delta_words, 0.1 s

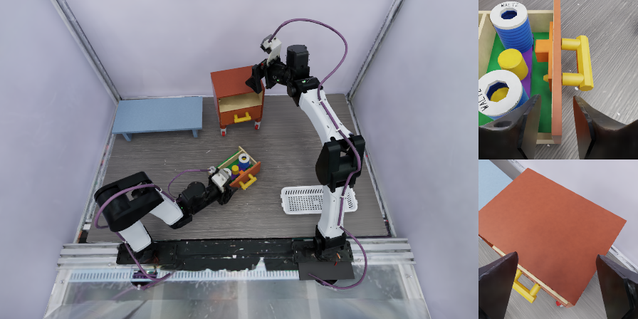R 52 626 716, -72 26 65, 67 -1 74, 76. L -35 867 400, 74 23 63, 65 0 -76, 34. Camera 929, -1 86 51, 100 1 0

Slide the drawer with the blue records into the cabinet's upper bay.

R right 0 open 1 L right 5 up 7 away 2 tipaway 1 tipright 2 close 1
